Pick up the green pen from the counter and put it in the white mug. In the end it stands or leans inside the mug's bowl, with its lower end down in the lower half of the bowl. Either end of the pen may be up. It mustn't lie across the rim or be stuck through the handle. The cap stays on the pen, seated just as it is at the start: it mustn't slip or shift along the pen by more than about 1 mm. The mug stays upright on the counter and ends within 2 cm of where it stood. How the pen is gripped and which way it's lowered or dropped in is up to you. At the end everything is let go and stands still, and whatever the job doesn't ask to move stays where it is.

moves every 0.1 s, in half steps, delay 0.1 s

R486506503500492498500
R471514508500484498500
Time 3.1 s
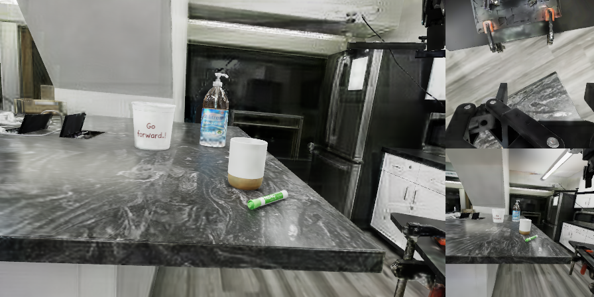C511 R582479355523597500460510409084e684399337

R446528514499472496493
R427538520499462494493
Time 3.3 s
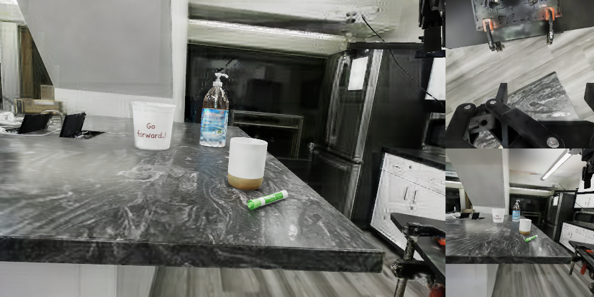C511 R579481355523597501464509407083e681398338

R432532519499466494495
R424536518498464492500
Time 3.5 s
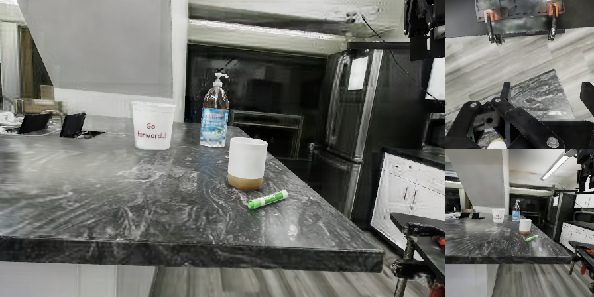C511 R575484357523597502472509404077e676397339

R421538521498462492500
R423536521499464494500
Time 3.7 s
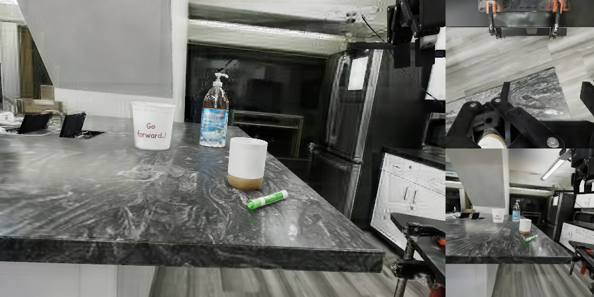C511 R570487358525597503480508402078e670395341

R421542521499464494494
R417546522499464494494
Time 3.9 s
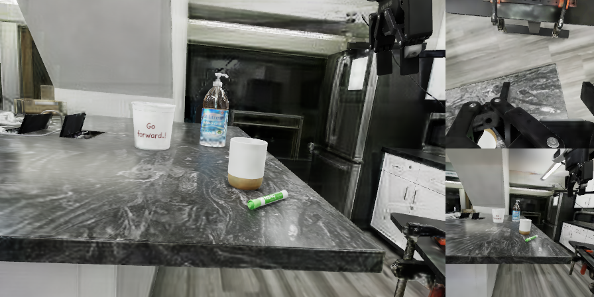C511 R565491359525597505489508401077e663394343

R419544522501464494495
R417550522501464494500
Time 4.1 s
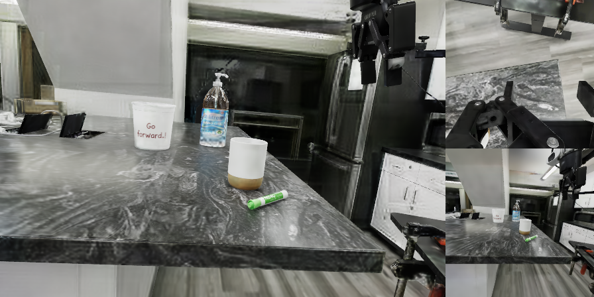C511 R560495360526596507497508400072e657393344

R417552522499464494500
R419552522499464494500
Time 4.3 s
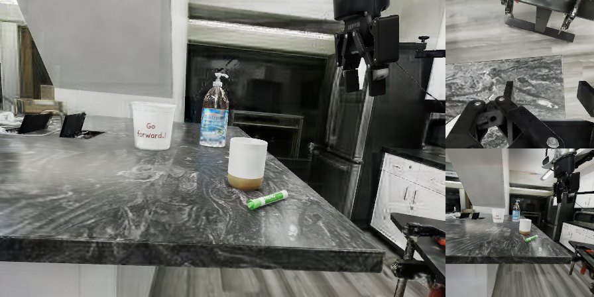C511 R555499361526596509505508400072e650393345

R417556522499464494493
R417558522499462494493
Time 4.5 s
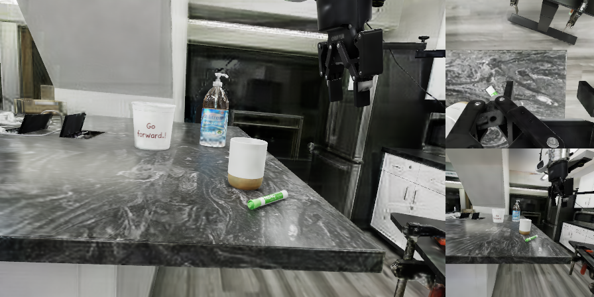C511 R550503362527596510514507401070e643394347

R421556521499464494495
R421560523499462494500
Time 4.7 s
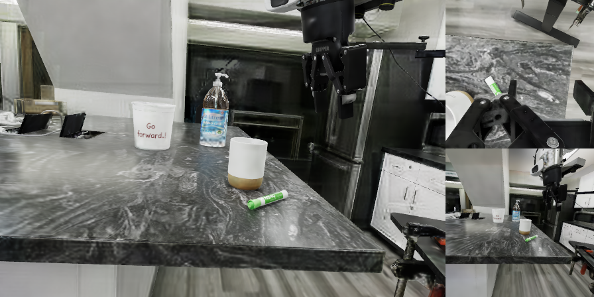C511 R545508364527596512523506403065e637395348

R421562523499462494500
R427558522501464494500
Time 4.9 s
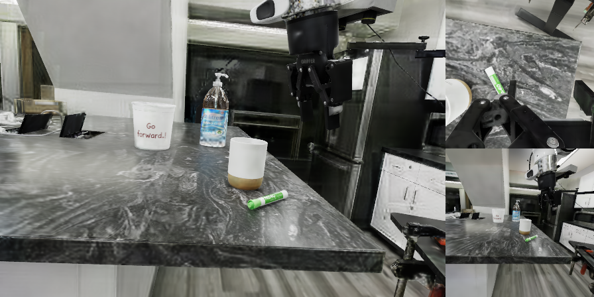C511 R541513365527595514531505405065e631397349

R429560521501462494493
R429562521499460494493
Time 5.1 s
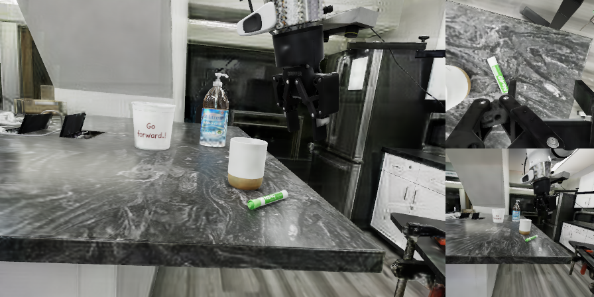C511 R537518366528595516539504408064e625399350

R437554520499464496495
R445550518499466496500
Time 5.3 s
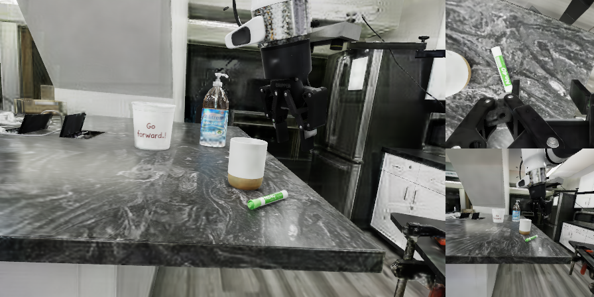C511 R533523367527595517547502412058e620401351

R453542518500470498500
R459536517502472498500
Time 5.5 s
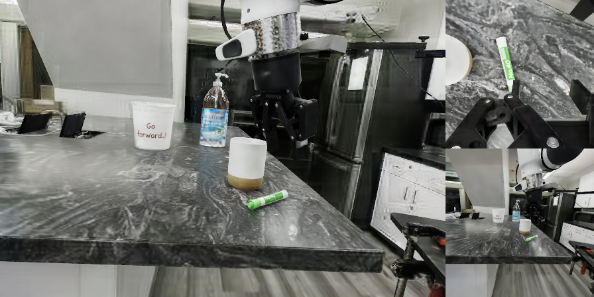C511 R530527368527594518554501416058e616403352

R465528516502476498500
R468522513502480498500
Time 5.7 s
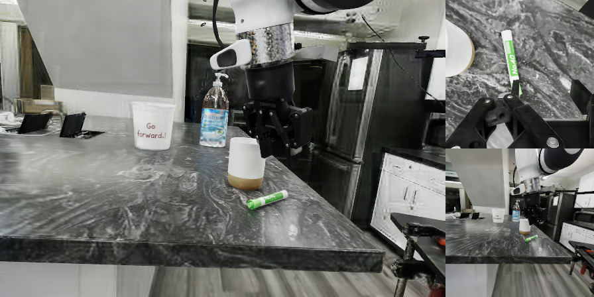C511 R528530369527594520558501419058e613404353

R472516512500482500500
R476514511500482500500
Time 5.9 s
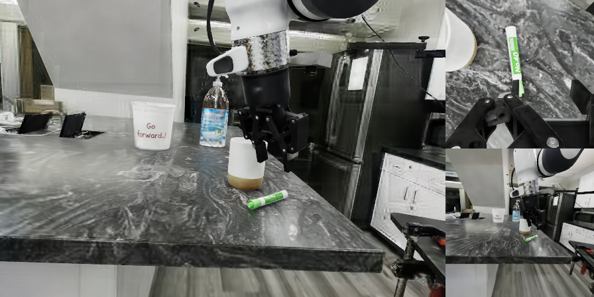C511 R527532369527594520561500421058e611405353

R478512511502482500500
R480512512502484500500
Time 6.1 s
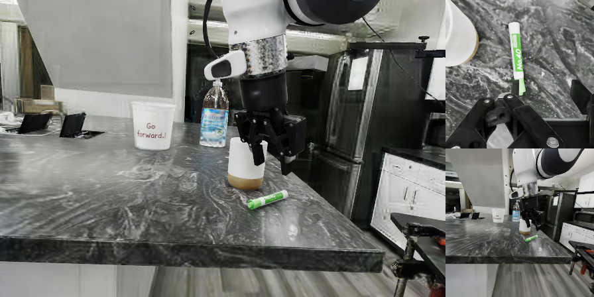C511 R527533370526594521564499423058e610406353

R480512512502484500500
R482508510502488500500
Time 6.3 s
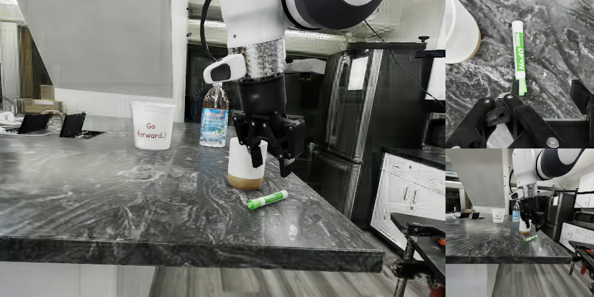C511 R526534370526594522566499425058e610407353

R483504508502490502500
R483498508502494502500
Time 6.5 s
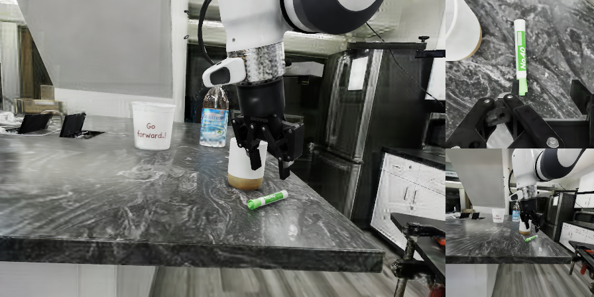C511 R526535370526594522567499426058e609407353

R485496507502494502500
R485494507
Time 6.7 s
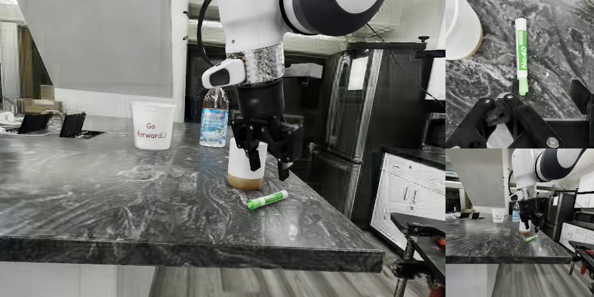C511 R526535370526594522567499426058e609407353

R487494507
R489496504
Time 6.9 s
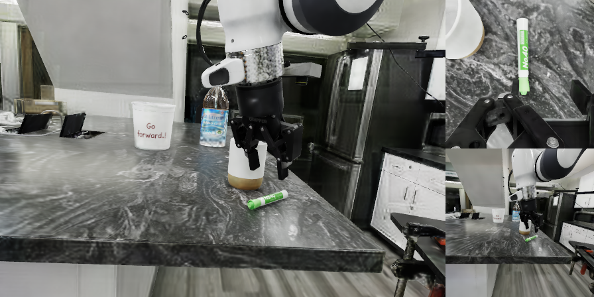C511 R525535371525594523568500427058e609407353

R493498504
R496500501
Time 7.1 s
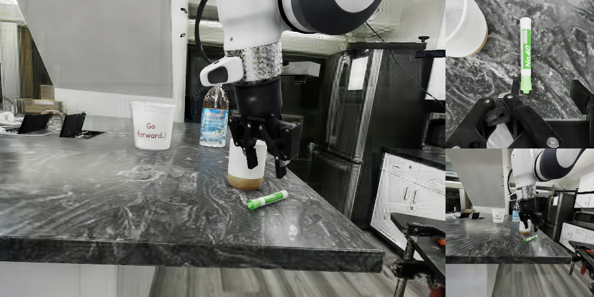C511 R524535371525594524569500428058e609407353

hold
hold
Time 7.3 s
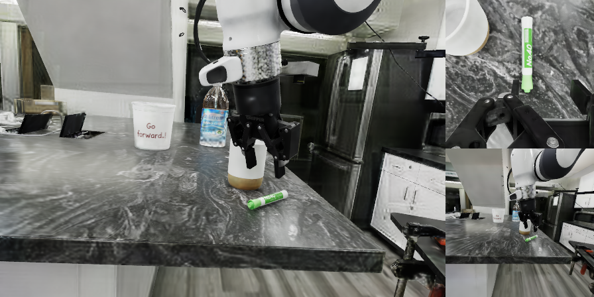C511 R524535371525594524569500428058e608407353

hold
hold
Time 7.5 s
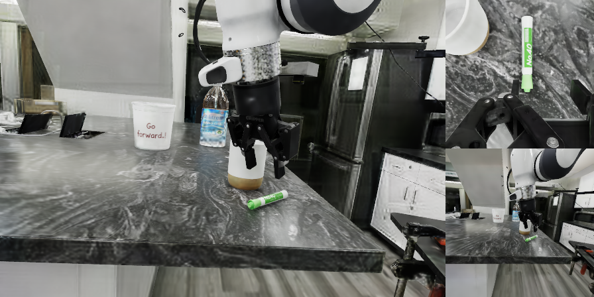C511 R524535371525594524569500428058e608408353

hold
hold
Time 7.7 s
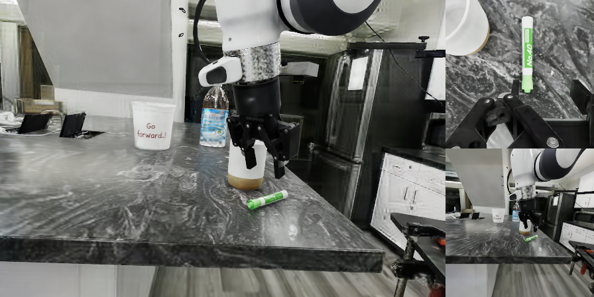C511 R524535371525594524569500428058e608408353

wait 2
R503514512498500500486
R503530524498500500486
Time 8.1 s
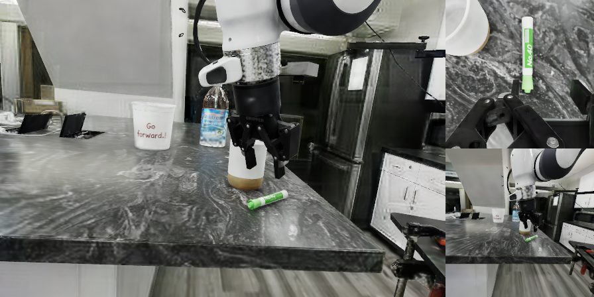C511 R524535371525594524569500428056e608408353

R507550533498500500488
R510562535
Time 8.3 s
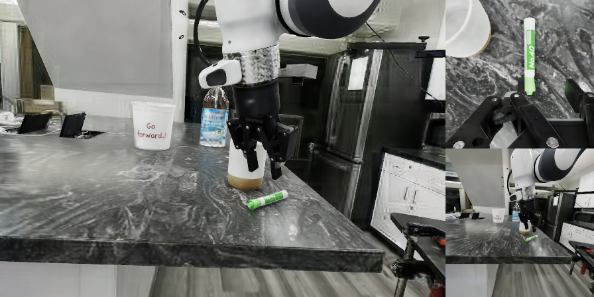C511 R524537374525594524569500428044e607409354

R511564530
R511552522
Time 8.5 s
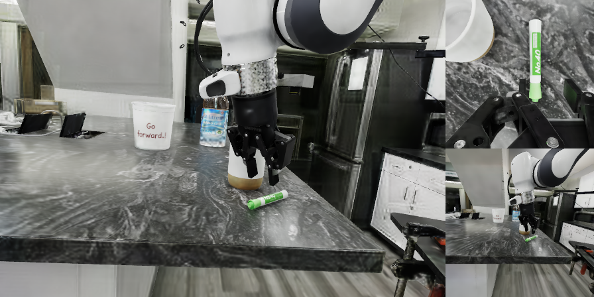C511 R524542376525594524569500428044e605410355

R509542514
R510532510
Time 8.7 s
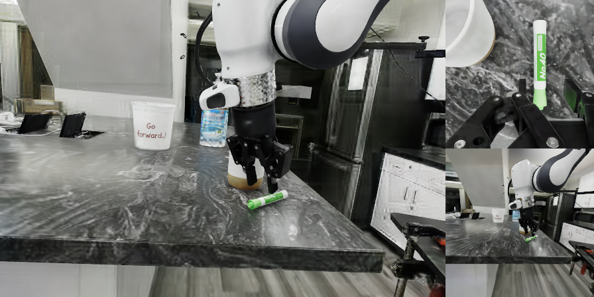C511 R525546378525594524569500428044e603411355

R510528508
R510524508
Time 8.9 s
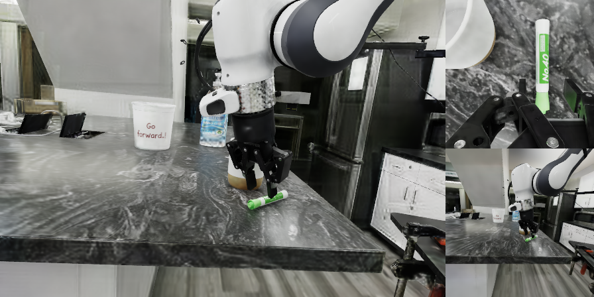C511 R525548378525594524570500428044e603412356

R511524506
R511522506
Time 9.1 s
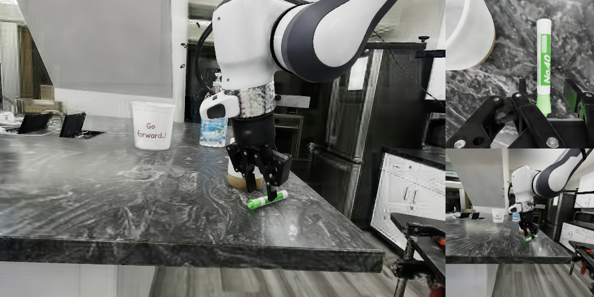C511 R525549379525594524570499428044e602413356

R511522504
R509518504
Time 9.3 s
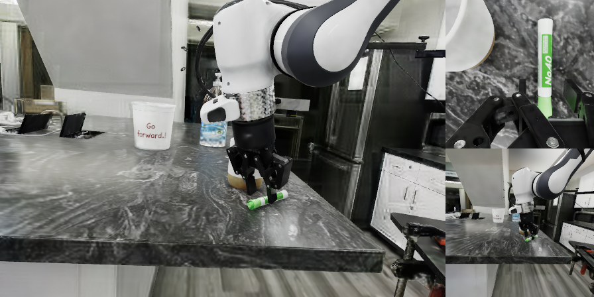C511 R525550379525594524570499429044e601413356

R509516504
R509512502
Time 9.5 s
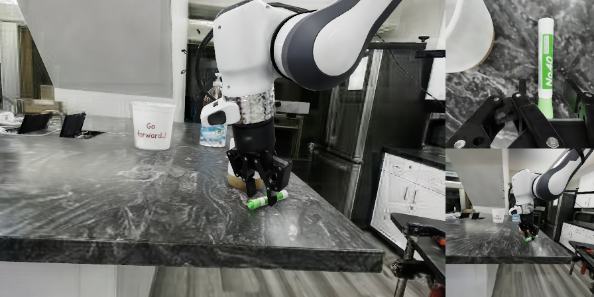C511 R525551379525594524570499429044e601414356

R509508502
R509506502
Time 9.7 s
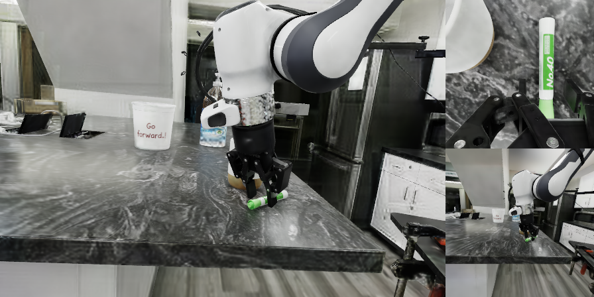C511 R526552379525594524570499429044e601414356

R508504500
R508504500500502502460
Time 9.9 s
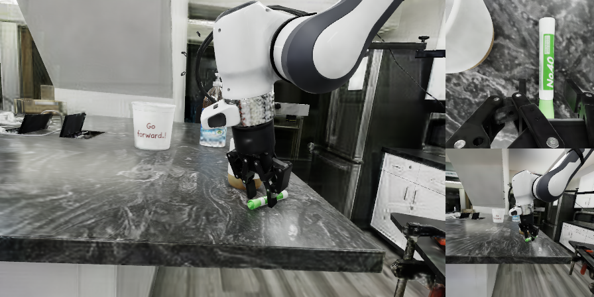C511 R526552379525594524570499429044e601414357

R508502500500502502460
R506500499500502502460
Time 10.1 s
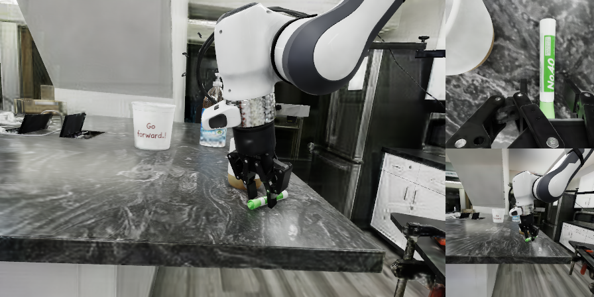C511 R526553380525594524570499429032e601414357

R503498495500504502468
R501496496500504500477
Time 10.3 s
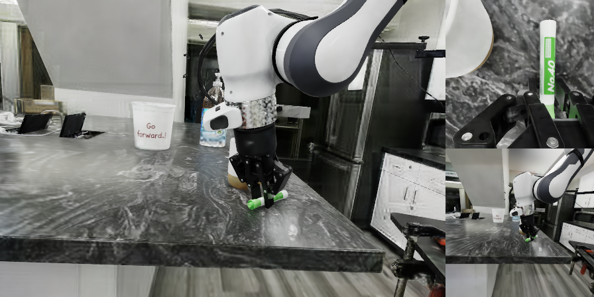C511 R526553380525594524570500429017e601414357

R503496493500502500484
R503496495500502500484
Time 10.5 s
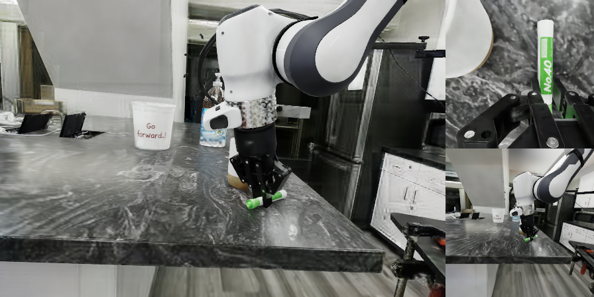C511 R526553380525594524569500428016e601414357

R503496497500500500484
R504496499
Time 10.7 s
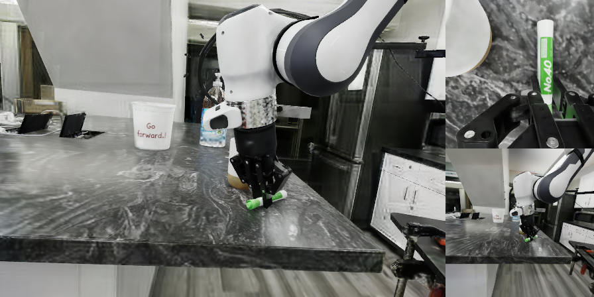C511 R526553379525594523569500428016e601414357

R502496502
R500496502
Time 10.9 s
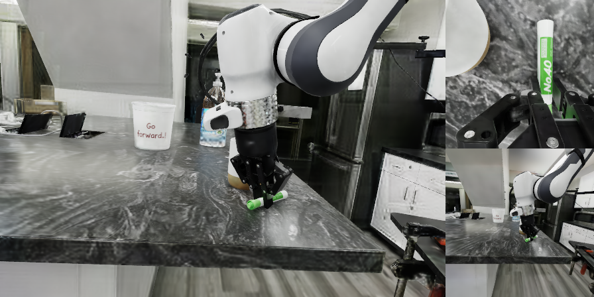C511 R527553379525594523569500428016e601414357

R500496502
hold
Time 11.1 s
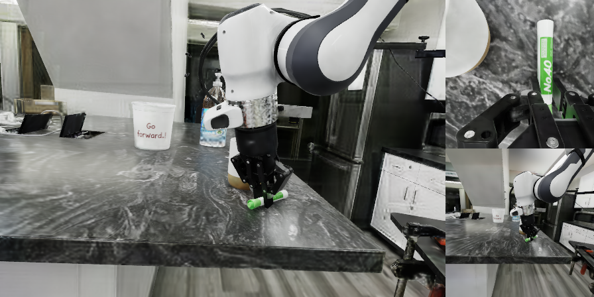C511 R527553379525594523569500428016e601413357

hold
hold
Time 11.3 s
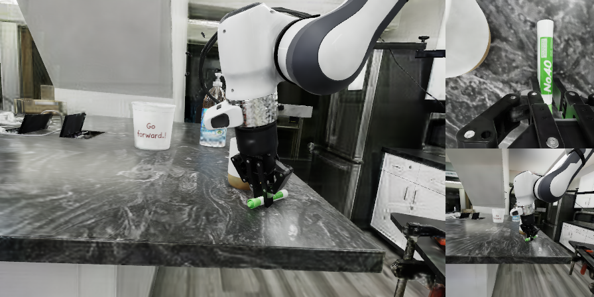C511 R527552379524594523569500428016e602413357

hold
R498474502
R498450502
R499404504
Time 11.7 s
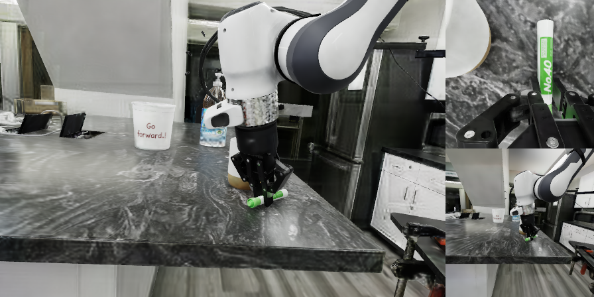C511 R526551379524594524569501428016e603412357

R499370504496500501490
R495350507488498509490
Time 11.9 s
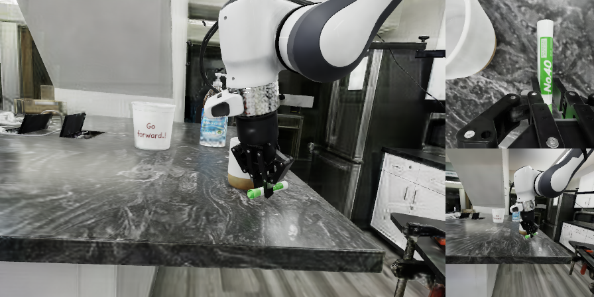C511 R526543380524594525569502428016e606409356

R491344508477498515490
R492362512466496524490
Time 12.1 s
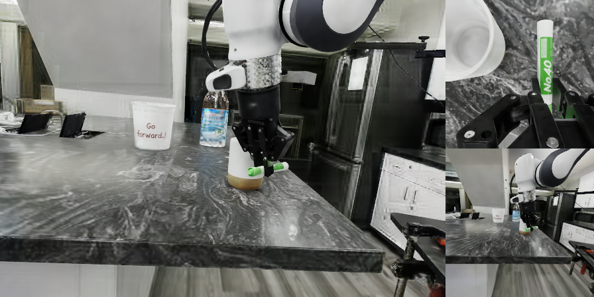C511 R524531382520595522569503427016e613405356

R495382513459496529490
R493408516458494534490
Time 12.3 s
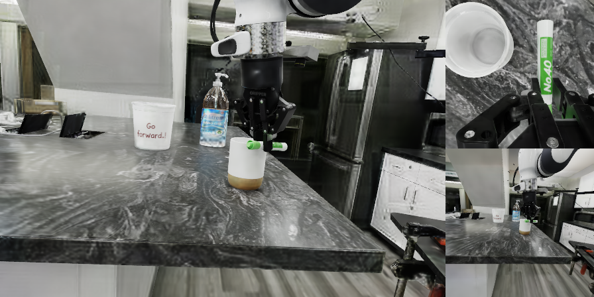C511 R523520384513598514569501427016e620402356

R485424517457494538490
R478442519457492540490
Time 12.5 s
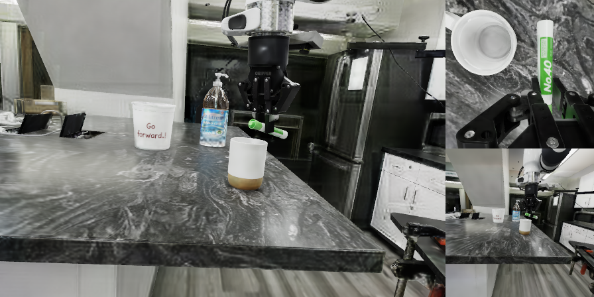C511 R523514386505600504569500427016e625399356

R472452522457492540490
R467464528460494541490
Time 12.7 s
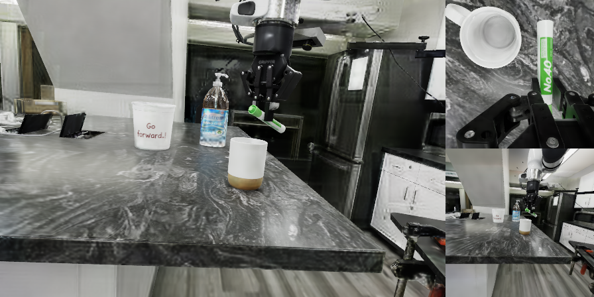C511 R521509387495600493570499428016e629398356

R464472534460494541490
R463480537462494543490
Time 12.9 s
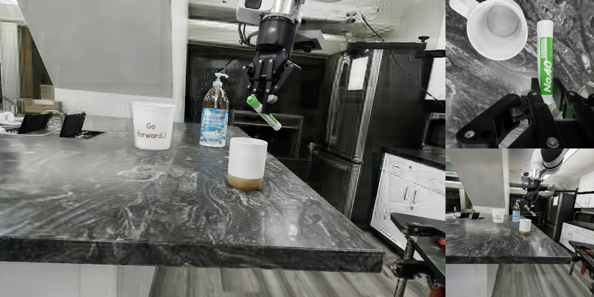C511 R520507390486598483570498429016e631397357

R463486537466494540490
R466492530474496532490
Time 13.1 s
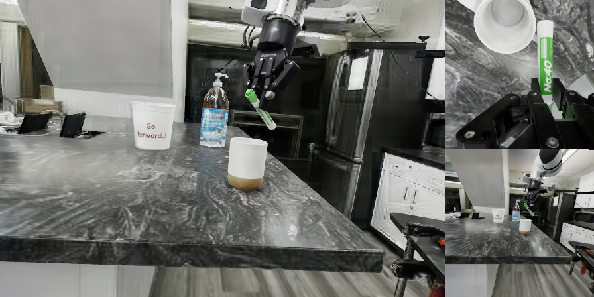C511 R518505393477594474571498429016e631397358

R465498526481496525490
R463502520485496517490
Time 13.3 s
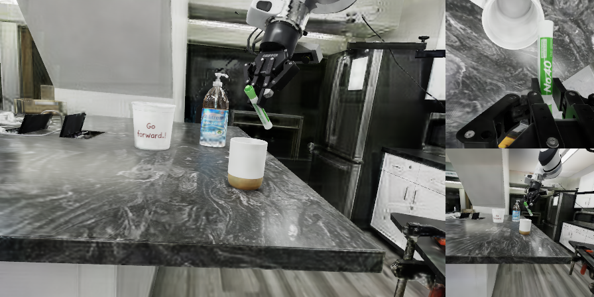C511 R518505395471591470571499429016e631398359

R463502518487496515490
R461500521489496515490
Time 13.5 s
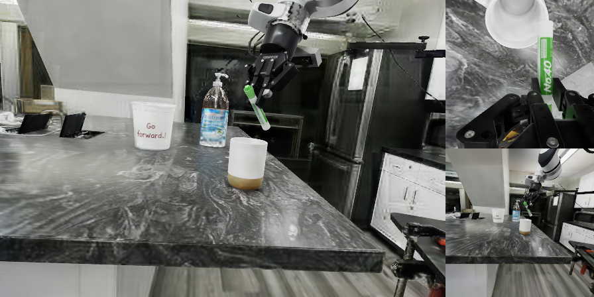C511 R517505396469589468571499430016e631398360

R462498523488496513490
R462498525488496513490
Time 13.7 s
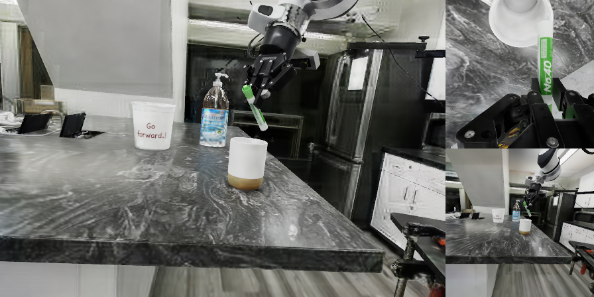C511 R516505397467588467571500430016e630398361

R464498522488496513490
R467498517490496510490
